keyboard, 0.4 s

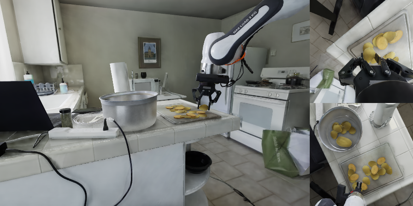R 242 195 782, -9 99 10, -96 -11 24, 47. Camera 243, -1 21 98, 100 3 0

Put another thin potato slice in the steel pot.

> x10
